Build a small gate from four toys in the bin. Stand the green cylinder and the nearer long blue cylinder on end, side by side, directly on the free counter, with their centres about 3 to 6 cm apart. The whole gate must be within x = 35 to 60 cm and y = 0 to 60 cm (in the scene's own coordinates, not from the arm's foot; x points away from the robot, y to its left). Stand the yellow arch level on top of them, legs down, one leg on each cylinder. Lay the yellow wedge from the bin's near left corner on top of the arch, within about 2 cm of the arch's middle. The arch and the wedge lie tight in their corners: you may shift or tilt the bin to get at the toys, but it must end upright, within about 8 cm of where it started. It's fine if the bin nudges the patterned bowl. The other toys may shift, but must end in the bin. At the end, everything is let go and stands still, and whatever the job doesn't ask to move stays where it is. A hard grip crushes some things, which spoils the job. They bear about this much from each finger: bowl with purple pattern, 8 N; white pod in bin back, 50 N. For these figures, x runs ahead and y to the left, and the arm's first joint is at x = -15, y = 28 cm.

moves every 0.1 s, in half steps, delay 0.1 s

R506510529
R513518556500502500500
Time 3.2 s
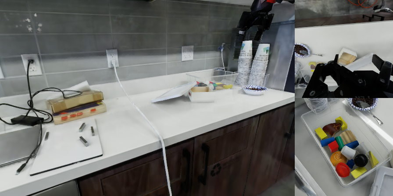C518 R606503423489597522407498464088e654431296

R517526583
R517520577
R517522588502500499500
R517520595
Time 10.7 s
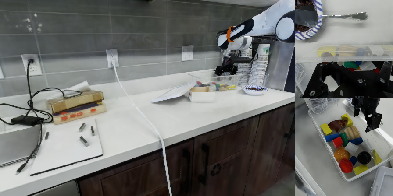C518 R632566518493599513402496479089e639487389

R521500449488514490500
R521498449488514490500
R521498449488514490500
R520498452488514490500
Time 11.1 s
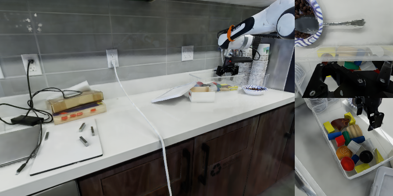C518 R633566514494599510402496482089e638485388

R519498454490512489500
R518498460490510489500
R516498465493510490500
R516496470495508489500
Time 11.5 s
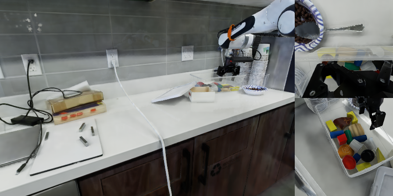C518 R634566512495600507401496484089e638483388

R515496472495508491500
R515496472495508491500
R514496475495508491500
R512498476496506493500
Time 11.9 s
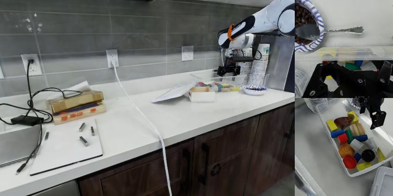C518 R635566511496600507401497485089e638482387

R507504478497504495500
R507512483
R505516488
R504514498
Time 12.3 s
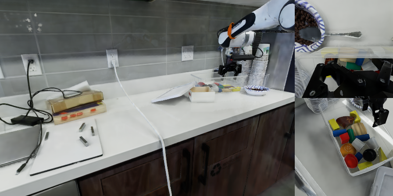C518 R636564508499600505401500488089e637478386

R501512502
R500506504
R498502505
R496498506
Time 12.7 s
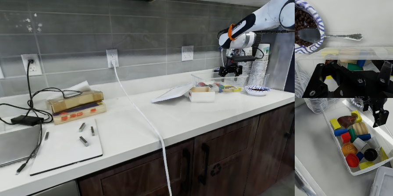C518 R636566507499600505401500488089e637478385

R496498506
R496498506
R498498505
R499498507
R499498507
R499498507
R501500506
R500500504
R500502504
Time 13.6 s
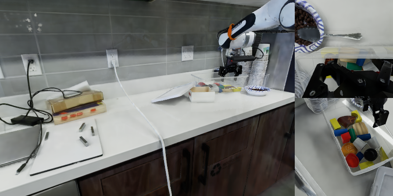C518 R636565508499600505401500488088e637478385

R501504502
R501504502
R501504502
R484498526506508499476
R471494544513514498476
R461490556514518497478
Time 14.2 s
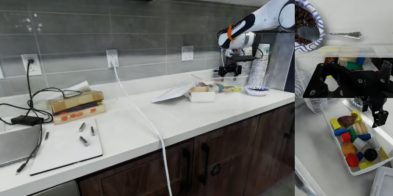C518 R635565509499600507401500488082e636479386

R466494544513516498488
R470496542512514496472
R478496540512514496476
R481494539512514496478
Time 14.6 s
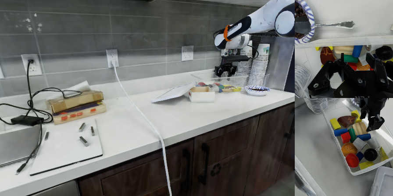C518 R630564515500599512400501494058e635483387

R484494535511514495487
R487496531511514495500
R488496529509512495500
R489496526509512495500
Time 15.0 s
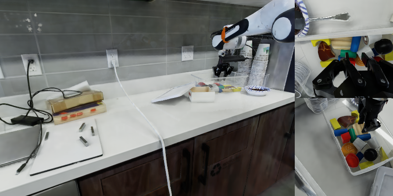C518 R627564519501599516400501498040e634487389

R490496525509510495500
R489496523507510496500
R493496517507508496500
R497498513504508496500
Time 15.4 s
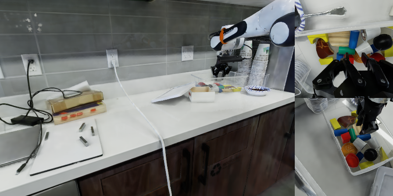C518 R626563522502598519400502501040e633490389

R500498509503508496500
R501498506503506496500
R502498504501506497500
R501498502501506497500
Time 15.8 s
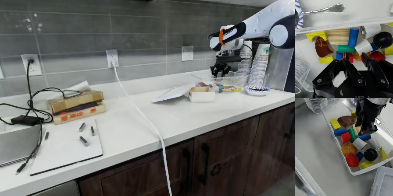C518 R625563523503598520400503502040e633491390

hold
hold
hold
hold
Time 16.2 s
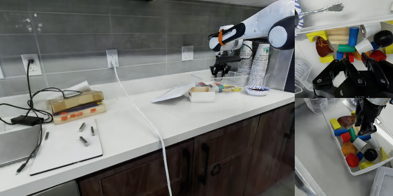C518 R625563523504598521400504504040e633492390

hold
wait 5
R504514478496502504500
R509528455493506508500
R510540445492508511500
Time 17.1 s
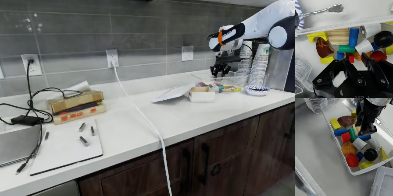C518 R626564523505598520400504504040e633491390

R506544441493508513500
R493540450496506513500
R482536460496504513500
R478522471498502510500
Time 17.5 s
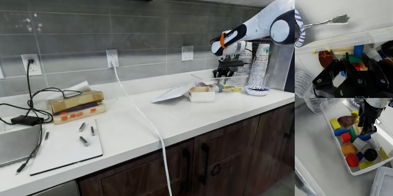C518 R629572518504599516400503508040e633488389

R477520480500500509500
R476518488500500509500
R478514491502500508500
R481516494502500508500
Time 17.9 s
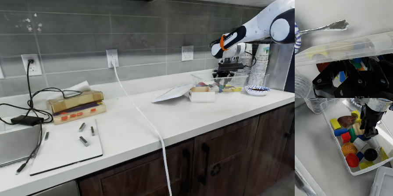C518 R628575516503599514400502508040e632487388

R482518496502500508500
R483520497502502508500
R481524498504502507500
R482526500504502507500
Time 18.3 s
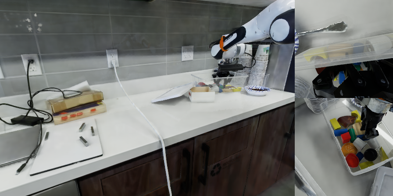C518 R627577515503599514400502508040e632488388

R484526499504500507500
R486520498504500507500
R487514500504500507500
R488508499504500507500
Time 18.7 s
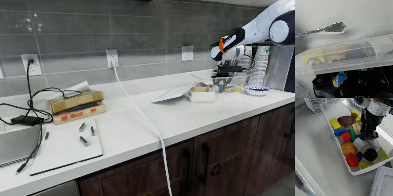C518 R627579516503599514400501508040e632489389

R488506499504500507500
R488506499504500507500
R489506496501500506500
R492502493
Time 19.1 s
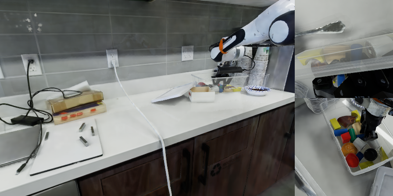C518 R626580516501599516400500509040e632489389

R494502492
R495502491
R496502493
R499502494
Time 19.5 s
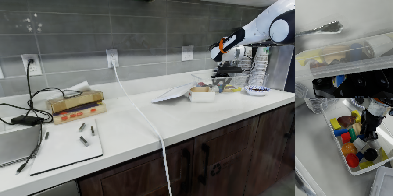C518 R625580516500599516400498509040e632488388

R502504495
R503504496
R504502498
R504502498
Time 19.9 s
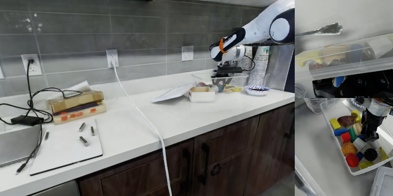C518 R625580516499599516400498508040e632487388

R502504499
R502502499
R502502499
R502502499
R502502499
hold
R502502499500500500461
R502502499500500500461
R502504499500500500463
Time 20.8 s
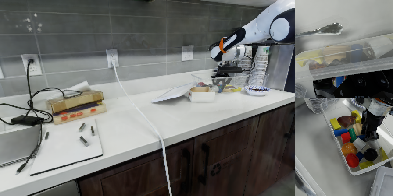C518 R625580516499599516400498508033e632487388

R502504499500500500472
R502504499500500500473
R502504499500500500473
R502504499
R502504499
R502504499
R502504499
R500458504
R500410509
R499364512497504504490
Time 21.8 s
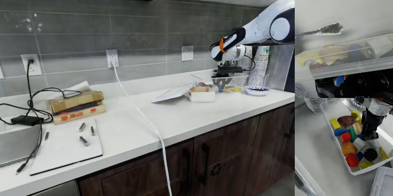C518 R625579515499599515400498508028e632487388

R498324519496508506490
R497350520498508505490
R495352521501516515490
R492358520503526523490
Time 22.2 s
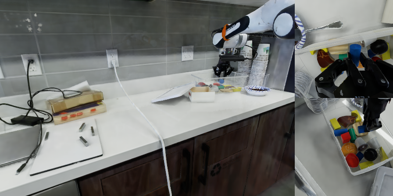C518 R626561515496599512401495509028e635484388

R492370506497534530490
R494376492493538535490
R492406471481538534490
R491432455474538533490e532486497
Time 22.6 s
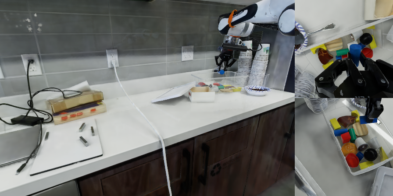C518 R625546515483598510404481522028e639482387

R489454443474540533490
R487468435476540532490
R487472421477542534490
R489470412478542536490
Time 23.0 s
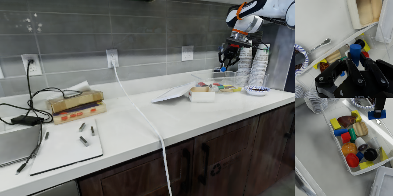C518 R624543507466594501414469541028e644477385

R491466406478544536490
R493466403478546536490
R492466401478546536490
R493468403480546535490
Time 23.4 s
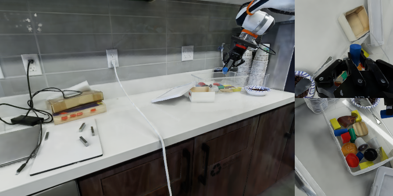C518 R622542495448586498431459559028e647464378

R493470403479546533490
R494472404479546533490
R494472409477546534490
R496472412477544534490
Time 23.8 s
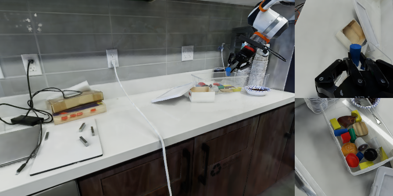C518 R621542482432574500452455575028e650453369

R500476420477544534490
R501482426479546533490
R500492437479546533490
R502500445476544532490
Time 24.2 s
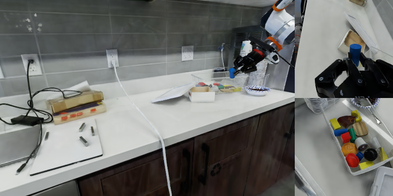C518 R620542469420559507476457587028e652446361

R501506453476544532490
R504508460477542534490
R503510462479542533490
R504510464479542533490
